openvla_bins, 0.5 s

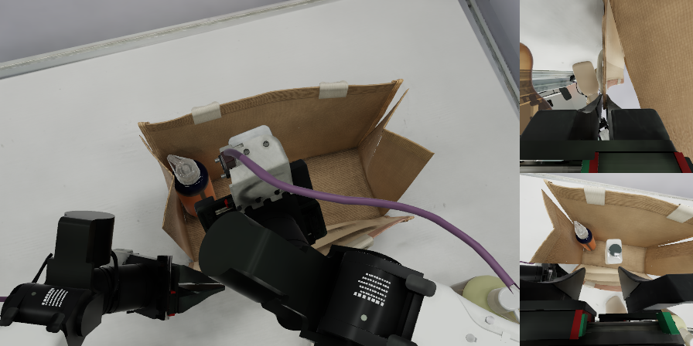R -5 46 599, -29 -50 82, 92 -38 9, 71. L -65 152 676, 71 5 70, 4 -100 4, 4. Camera 818, -1 -34 -94

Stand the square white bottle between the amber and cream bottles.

141 109 154 118 135 131 205 128 128 128 128 128 128 2
